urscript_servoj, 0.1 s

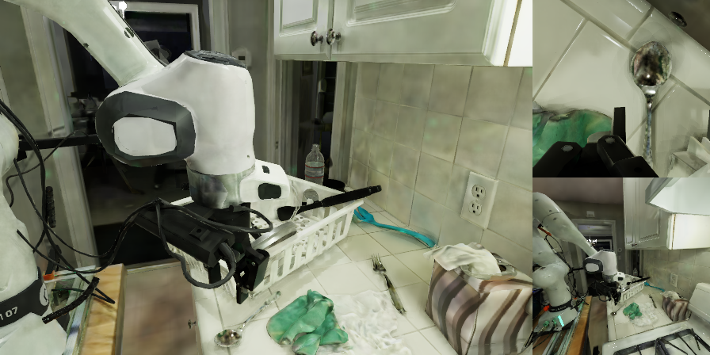R joints 4 -21 -23 -167 -3 148 -49, 328 -75 121, 2 11 -99, -59 81 7, 55. Camera 250 -507 462, 29 89 -34, 95 -31 0
servoj([0.0702, -0.3733, -0.4008, -2.9104, -0.0570, 2.5748, -0.8617])
rq_move(100)

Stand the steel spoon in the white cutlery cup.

servoj([0.0882, -0.3426, -0.4134, -2.9162, -0.0376, 2.6137, -0.8741])
rq_move(98)
